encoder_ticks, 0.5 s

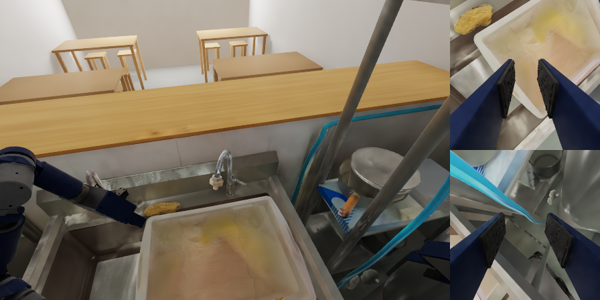R joints -126 61 150 -134 63 90 35, 375 -521 396, 53 0 -85, -62 -69 -38, 47. L joints -112 -76 118 -137 -41 121 -36, 430 262 511, 20 -35 -92, -39 -88 25, 24. Torso joints 646. Base. Camera 114 -2 1032, 76 4 -65, 3 -100 -2
612,2745,3749,519,2761,3074,2441,47,777,1182,3387,485,1576,3426,1638,24,646,0,0,2048

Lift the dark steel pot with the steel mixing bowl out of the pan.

886,2398,3680,910,2949,3345,2449,45,602,954,3409,742,1459,3533,1326,43,646,0,0,2047
